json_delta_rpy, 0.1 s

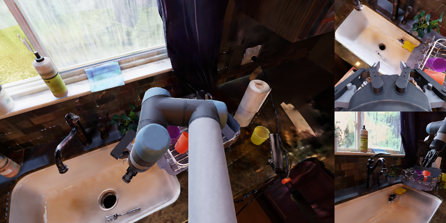R 430 -1 238, 28 19 -94, 58 -82 0, 63. Camera 151 -1 861, 58 -26 -77, -41 -91 0

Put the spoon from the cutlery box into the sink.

{"arm": {"position": {"x": 28.2, "y": -34.6, "z": -1.6}, "rotation": {"roll": 0.4, "pitch": -3.2, "yaw": -3.8}}}
